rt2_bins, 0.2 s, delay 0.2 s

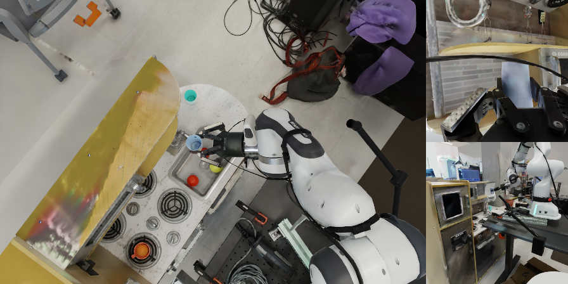R 608 -164 390, 77 54 -33, -56 83 6, 45. Camera 454 -63 1562, 10 -12 -99, -79 -62 0

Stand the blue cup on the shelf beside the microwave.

0 130 132 129 129 124 132 242
